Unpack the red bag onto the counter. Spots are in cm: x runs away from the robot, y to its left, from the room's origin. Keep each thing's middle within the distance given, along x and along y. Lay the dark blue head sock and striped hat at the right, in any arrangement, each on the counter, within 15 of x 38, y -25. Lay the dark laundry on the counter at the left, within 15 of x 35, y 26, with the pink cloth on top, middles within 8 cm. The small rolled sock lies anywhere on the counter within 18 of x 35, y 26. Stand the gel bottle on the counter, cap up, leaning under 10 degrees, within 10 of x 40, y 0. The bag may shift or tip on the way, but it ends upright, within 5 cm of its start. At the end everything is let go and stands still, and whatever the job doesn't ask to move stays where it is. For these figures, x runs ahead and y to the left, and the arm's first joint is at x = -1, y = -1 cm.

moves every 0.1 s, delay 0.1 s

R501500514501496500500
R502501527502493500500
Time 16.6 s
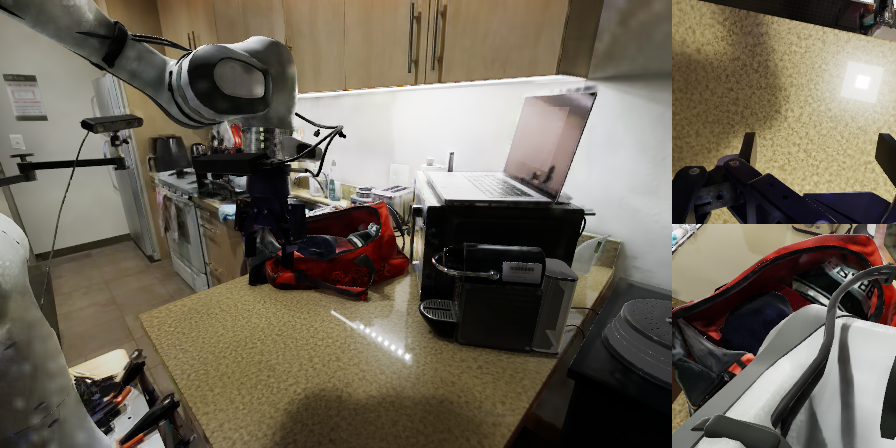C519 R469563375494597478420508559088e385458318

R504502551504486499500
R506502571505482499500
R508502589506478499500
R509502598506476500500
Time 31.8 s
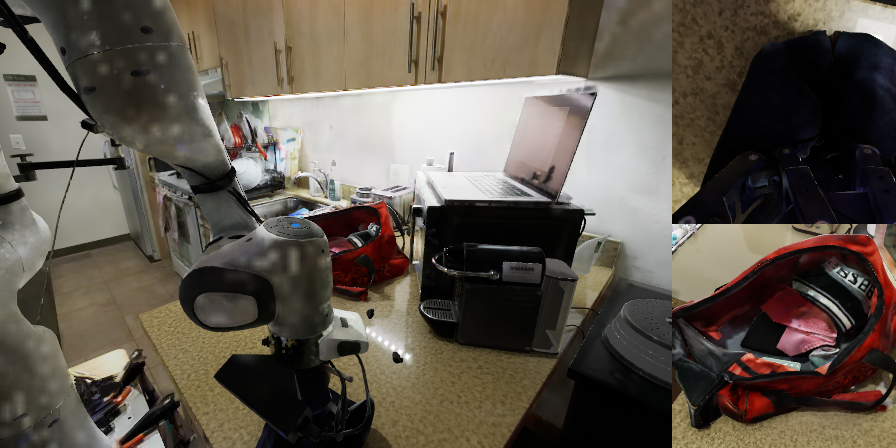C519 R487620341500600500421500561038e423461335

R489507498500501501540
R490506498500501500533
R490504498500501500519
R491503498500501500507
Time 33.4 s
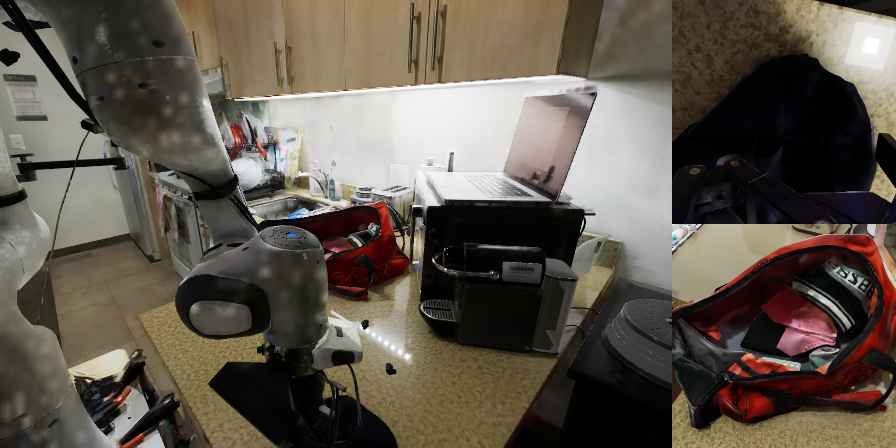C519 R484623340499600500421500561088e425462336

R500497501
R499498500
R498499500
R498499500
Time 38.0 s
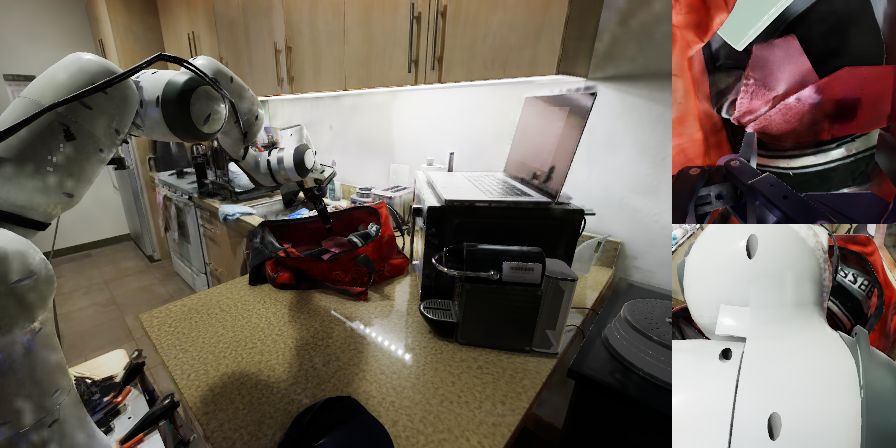C519 R491595508527594519477488596088e429497392

R503524506497500497500
R503522505
R503516504
R502510502
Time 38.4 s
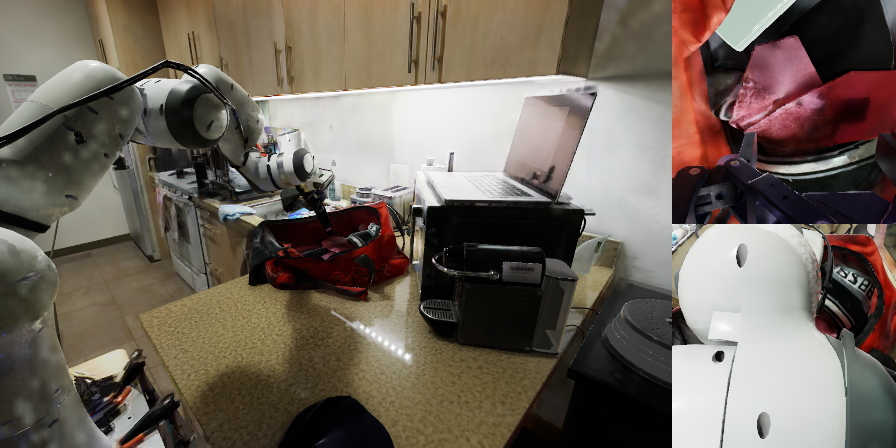C519 R491599509530594517476491597088e429500394

R502503500
R501497498
R500495498
R499496497
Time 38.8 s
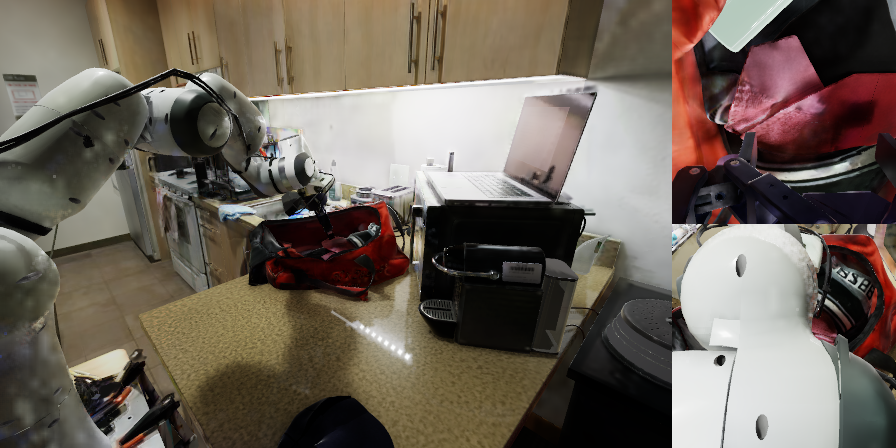C519 R492602510530594516476491597088e429503395

R498498497
R497499496
R497499496
R497499496
R497499496
R497499496
R497499496
R498499497
R498499497
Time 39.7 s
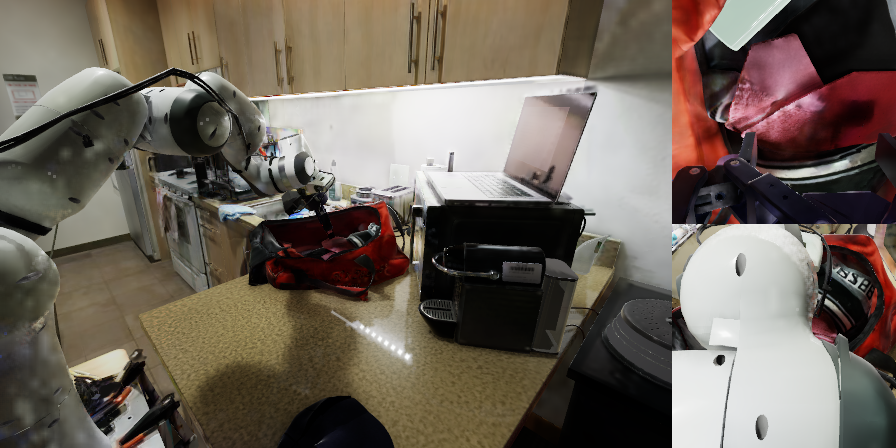C519 R492601510530594516476491597088e429503395

R499499499
hold
hold
hold
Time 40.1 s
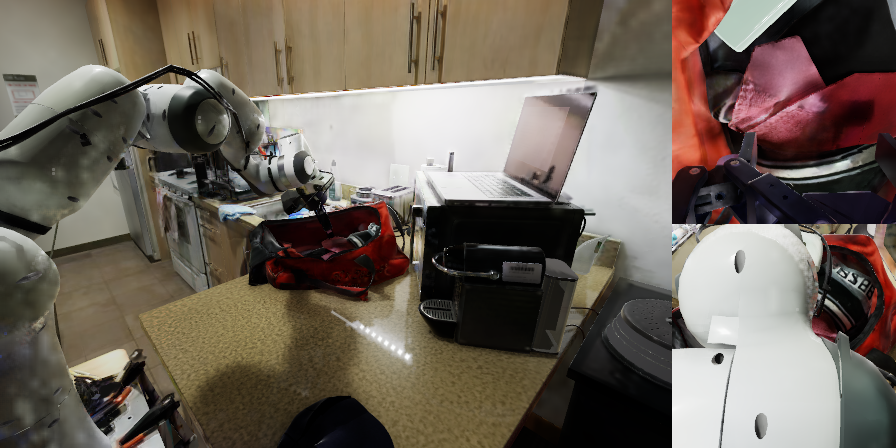C519 R491601509530594516476491597088e429502395

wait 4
R503512504501498500500
R508523507501496500500
R513537511501493499500
R518549516502491499500
R519549519502491498500
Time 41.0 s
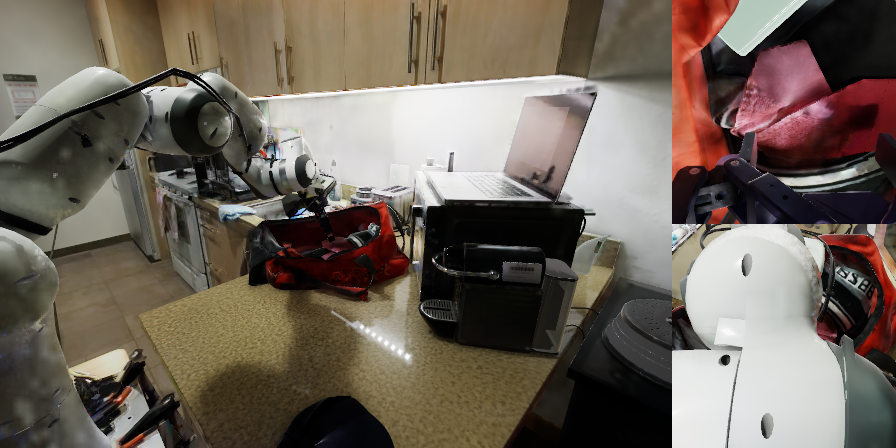C519 R492605508529594516474492596088e430504395

R519544522503492498500
R518534522503494498500
R516527522503496498500
R514523521502497498500
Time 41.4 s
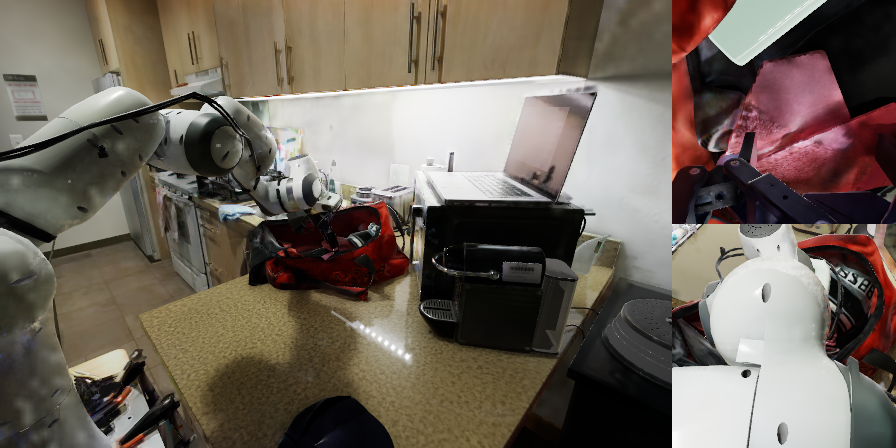C519 R495617510528594517470491595088e433512397

R513522520502497498500
R512523518502497498500
R511525516501497498500
R509523512
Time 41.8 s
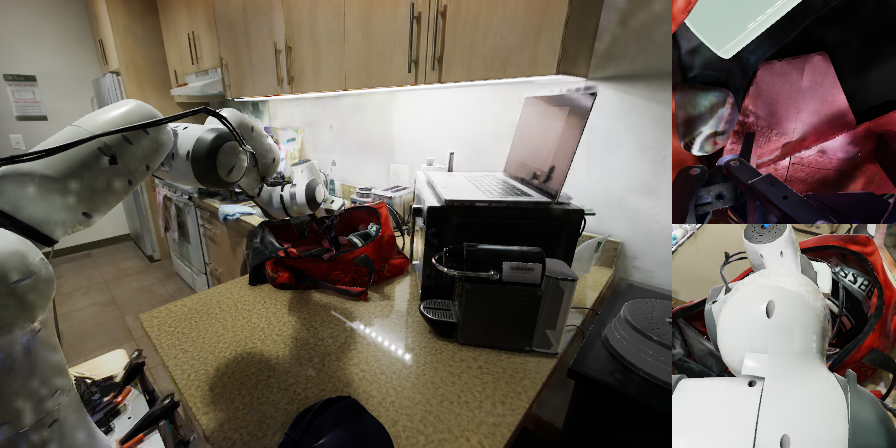C519 R498620513529594519469490595088e434518399

R507521510
R505520508
R504519507
R503519506499498500460
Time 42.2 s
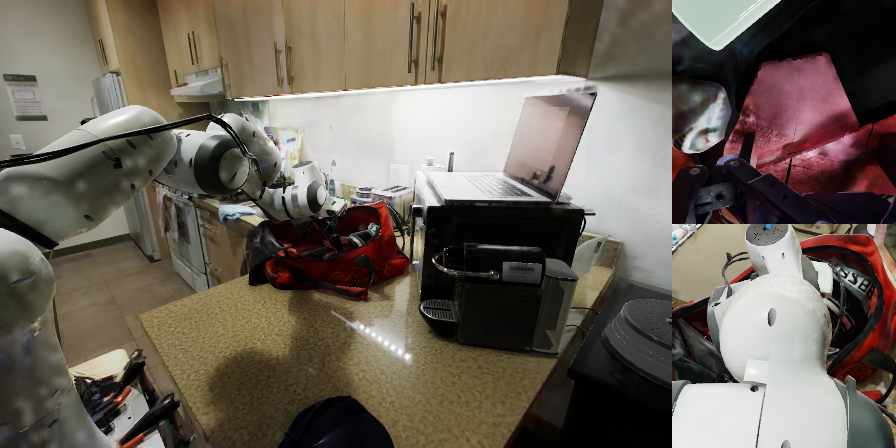C519 R499621514529593520469490594088e434520399

R503519506499498500460
R502519506500498500460
R500523505500498500460
R499528502499498500460
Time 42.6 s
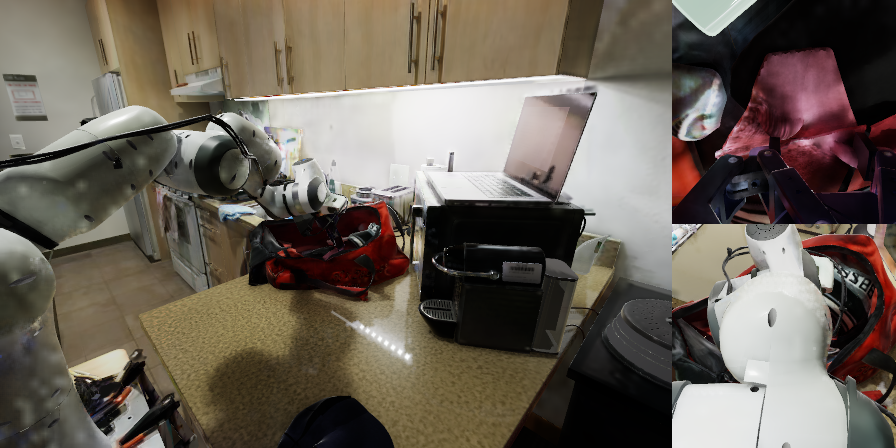C519 R500619515530593521469489594051e434520399

R499527501499498500460
R499527501499498500460
R499527501499498500460
R499527501499498500460
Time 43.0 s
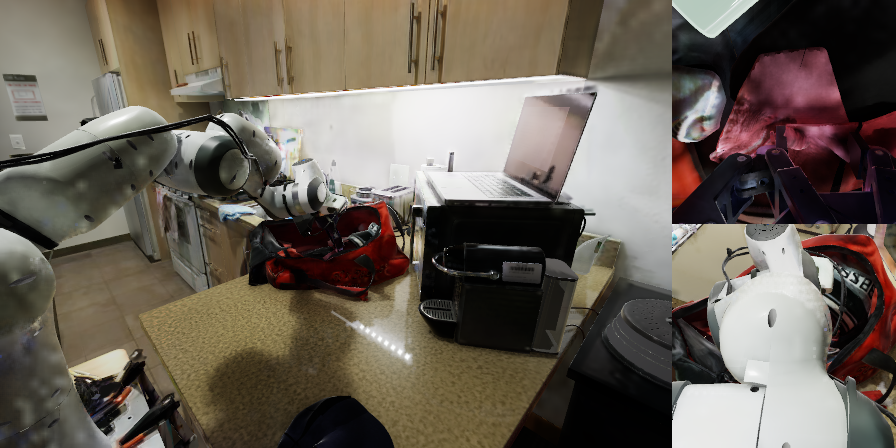C519 R500619515530593521469489594046e434520399

R499527501
R499527501
R499527501
R499527501
R498522500
R496516499
R494511498
R493505497
R488493494
R484480491
R480464487
R478449485
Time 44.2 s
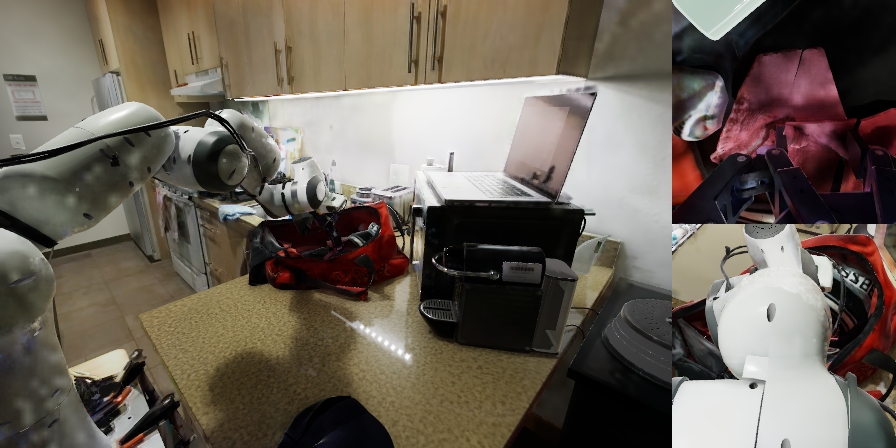C519 R498617514529593521468489594046e434517398

R477436481
R478429478
R478422473
R479418469
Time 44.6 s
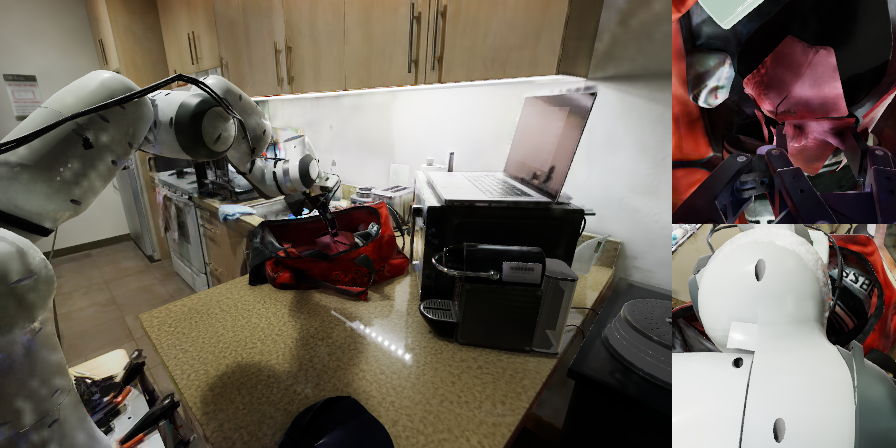C519 R494598512530593522466489593046e430502393

R479416468
R479416468
R481426472
R483437476
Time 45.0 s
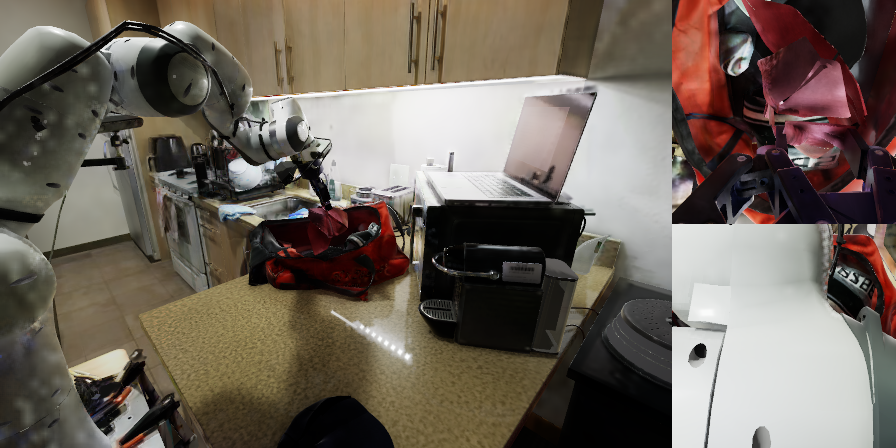C519 R490572505531593521467490594046e425485384

R487456482
R491471487499498502490
R494487492499498503490
R497497496499498503490
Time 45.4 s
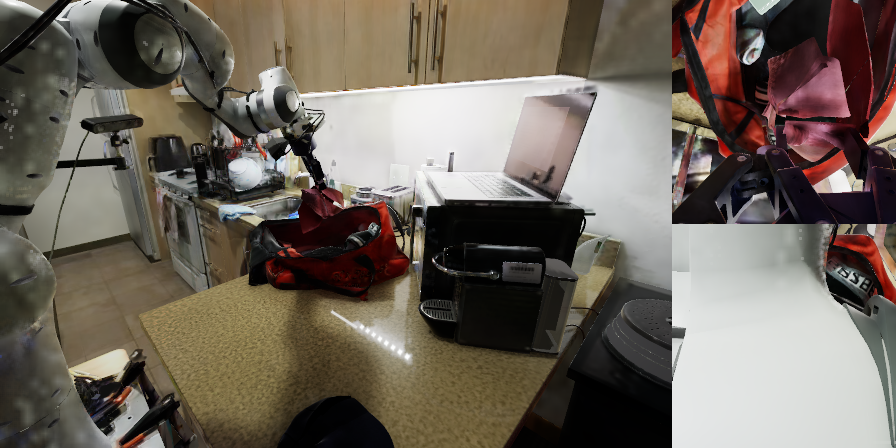C519 R486557500532593520468490594046e421477377

R498501499
hold
hold
hold
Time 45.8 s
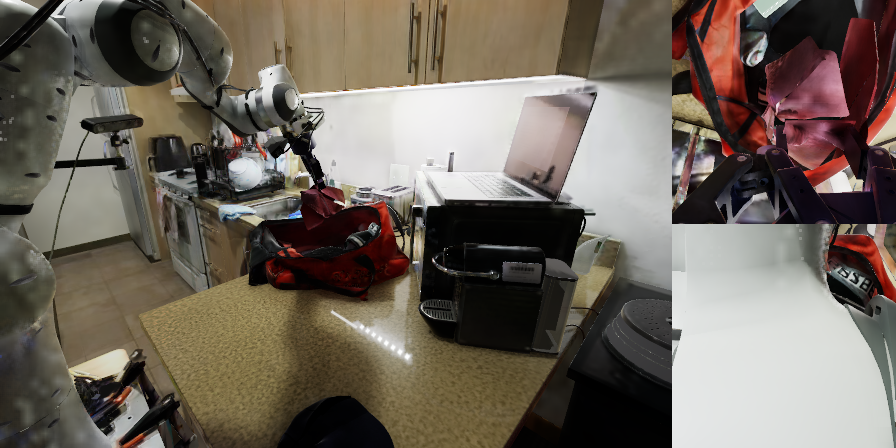C519 R486557499531593520468491594046e421476377

hold
hold
R501498502
R501498502
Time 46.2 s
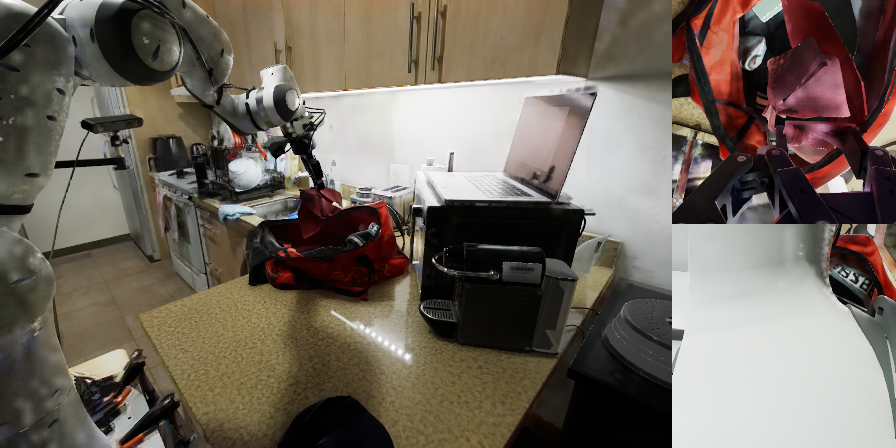C519 R485557499529594520467490594046e421476377

R501498502
R501498502
R501499502
hold
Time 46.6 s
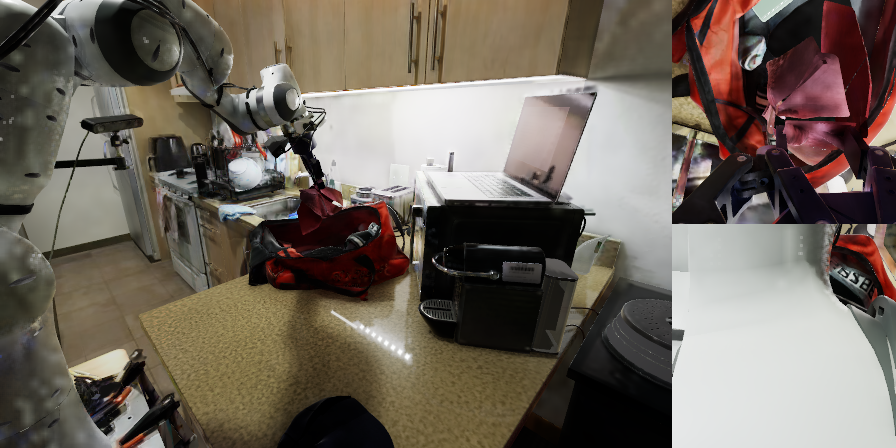C519 R485556499529594520467490594046e421476377

hold
hold
hold
hold
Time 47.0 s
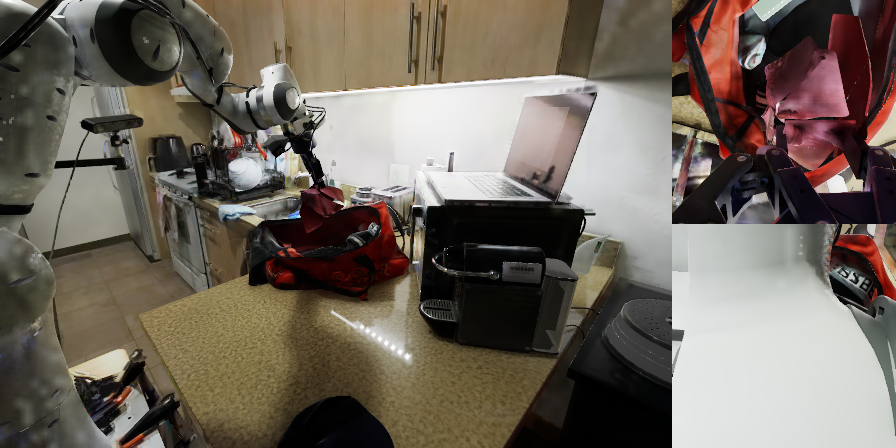C519 R485556499529594520467490594046e421476377

hold
hold
hold
hold
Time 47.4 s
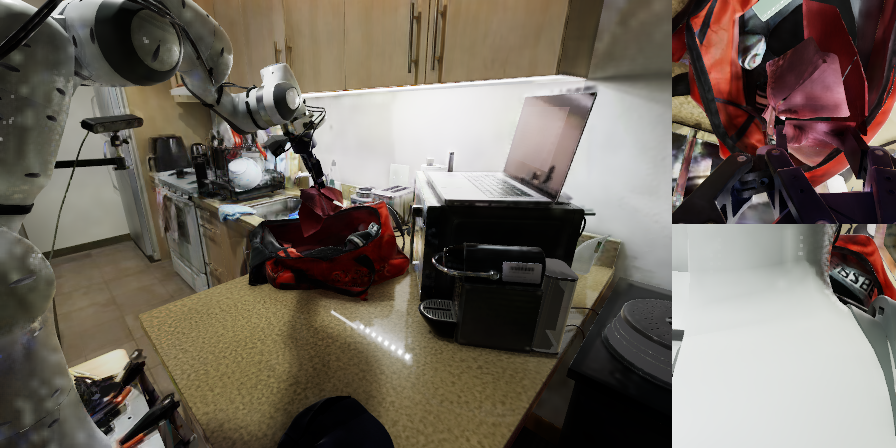C519 R485556499529594520467490594046e421476377

hold
hold
hold
hold
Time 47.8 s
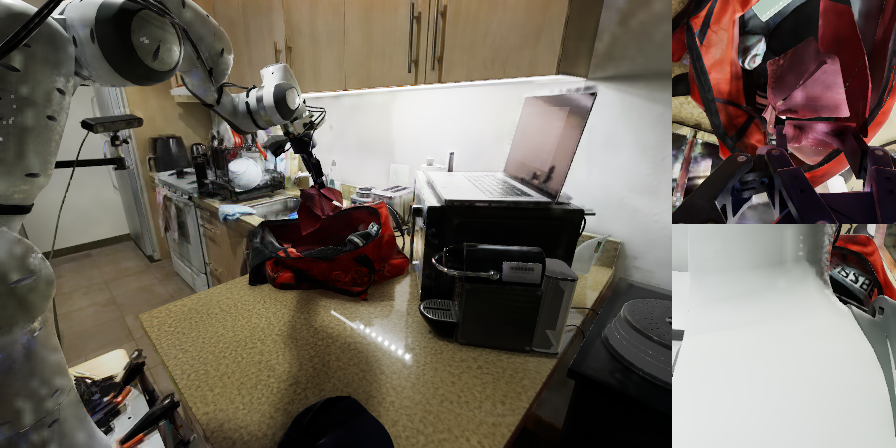C519 R485556499529594520467490594046e421476377

hold
R495501489499494500490
R489501476498488500490
R479503454496477501490
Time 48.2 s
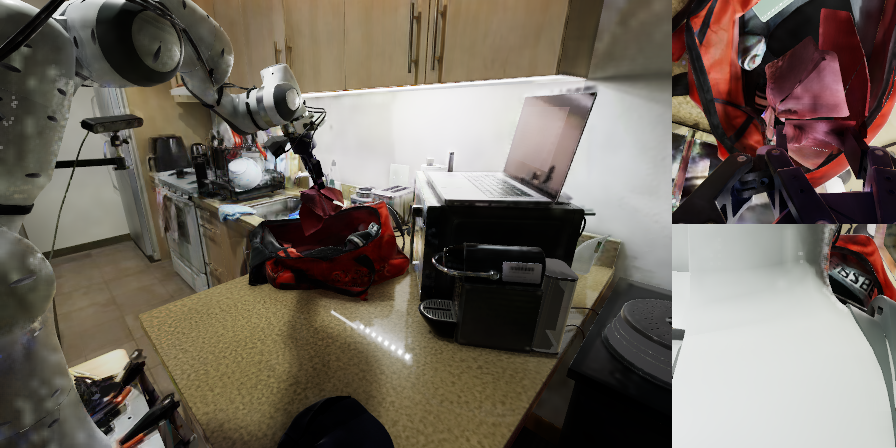C519 R485557499528594520464491593046e421476376

R470503433495470501490
R463501414494465501490
R458499402493462500490
R454500397493461500490
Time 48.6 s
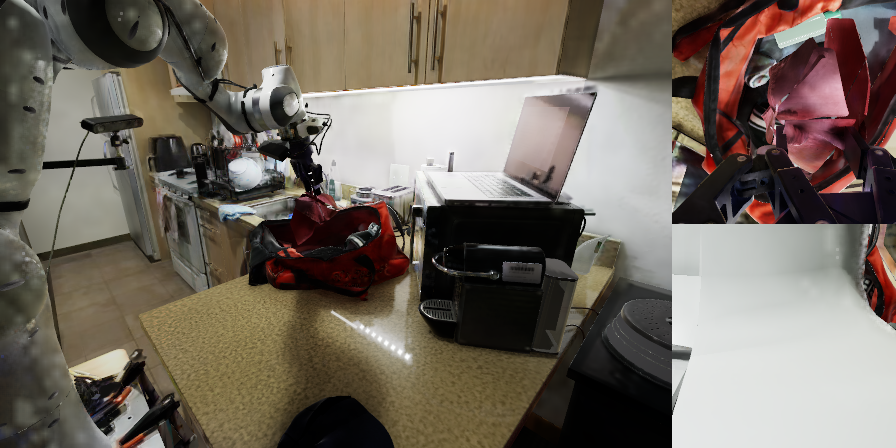C519 R479559488519596521437495578046e419470368

R453502396493461500490
R455505397494461499490
R458508398494461499490
R463513398493461499490
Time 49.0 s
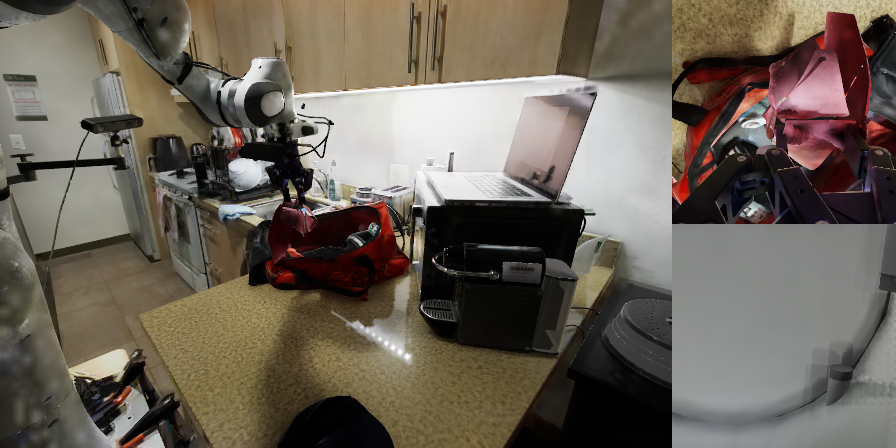C519 R468560464506598520411497545046e409460351

R466516398493461499490
R472519398492462499490
R475521400493462499490
R477524401493462500490
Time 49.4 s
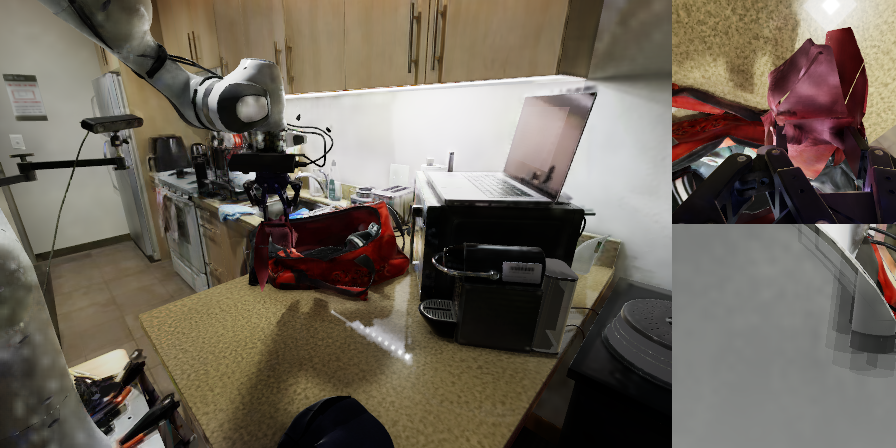C519 R460565439499599513400498503046e400457338

R478527403493462500490
R479529405493462501490
R480531407493461500490
R483535416493463499490
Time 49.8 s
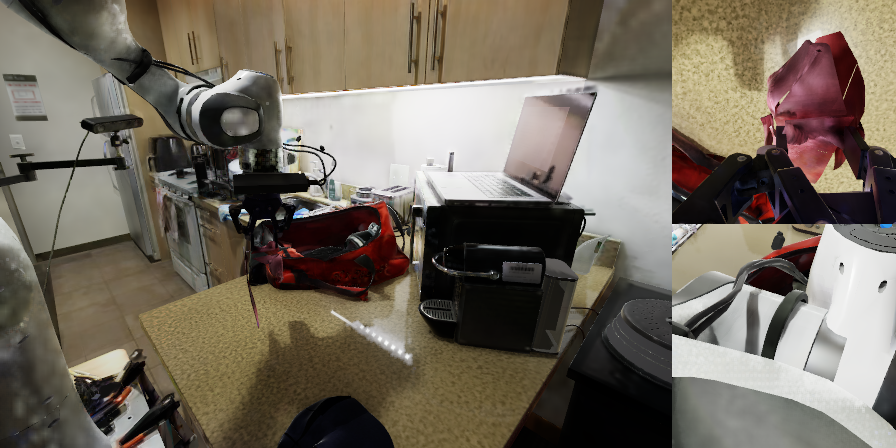C519 R457573415492600503407494463046e395456329

R484539426494465499490
R485544443496476498490
R488547457498486497490
R491551471500494496490
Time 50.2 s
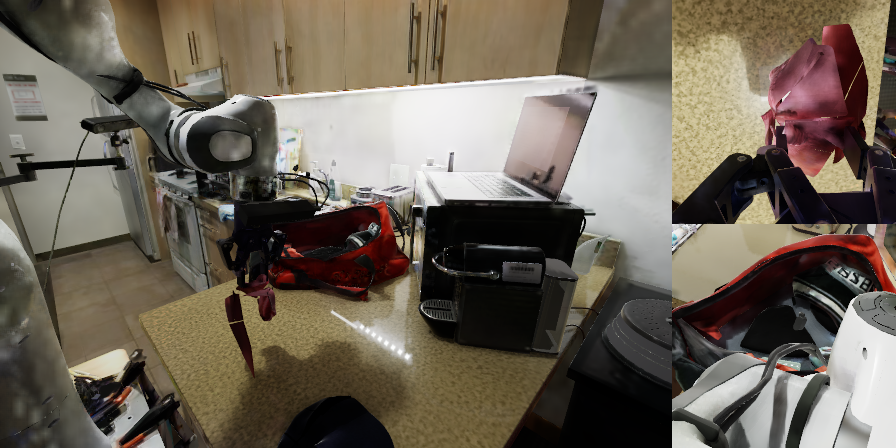C519 R454584397490599495424489436046e393456325

R493554479500497497490
R496558485499498497490
R498561488
R498562490
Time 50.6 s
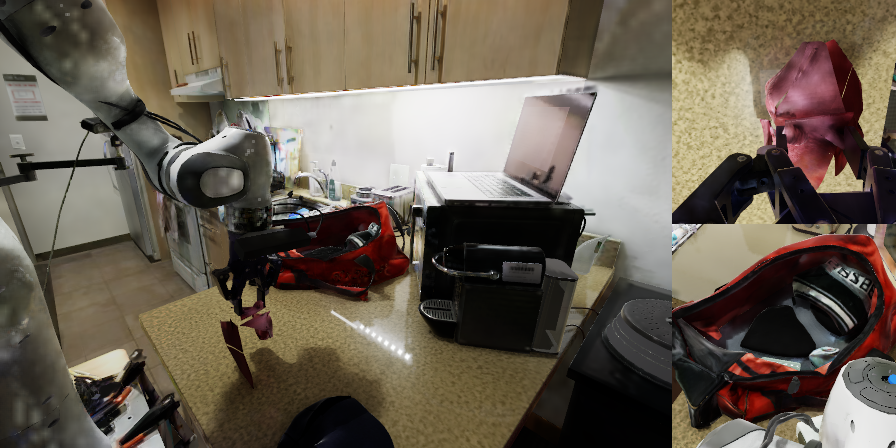C519 R453598393492600495425491434046e398456330

R498562490
R497553490
R496544490
R496528491500499499540
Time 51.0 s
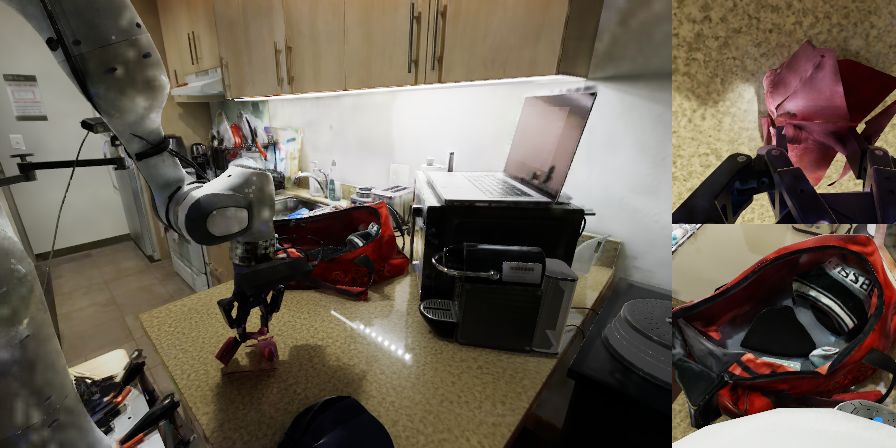C519 R453614392493600494426491434046e408458342

R497515493500499499540
R494513491500499500540
R493512490499500500535
R494509492500500500522
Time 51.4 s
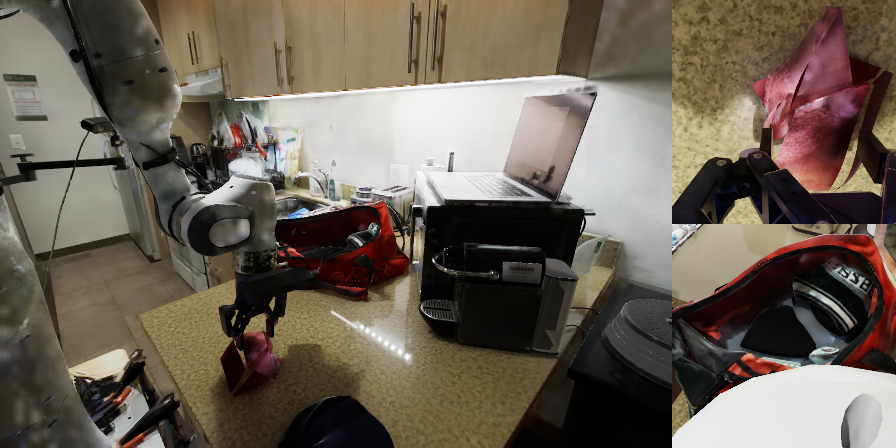C519 R454617392493600494426491433073e411459346

R496506493501500499509
R496503494
R496501494
R495500495
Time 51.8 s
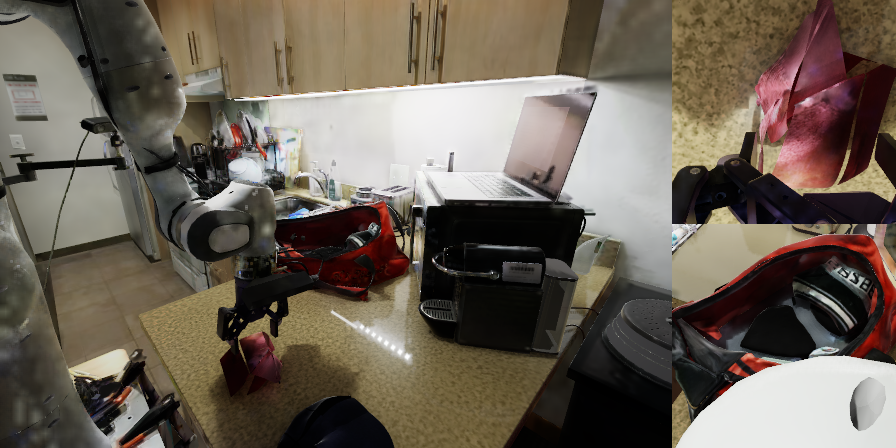C519 R453619392493600494426491433088e413460347

R496498497
R498497499
R499496500
R500496500
